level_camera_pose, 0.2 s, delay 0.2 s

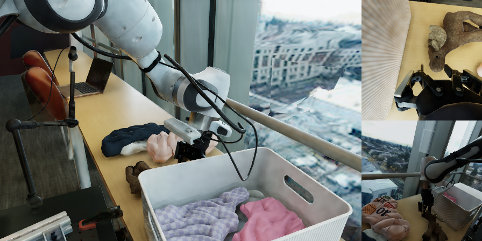R 17 492 701, -27 95 -15, -58 -3 81, 65. Camera 527, 0 39 92, 100 0 0
R504623425473595485442497581065

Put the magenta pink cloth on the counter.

R507611424473595486449498586065
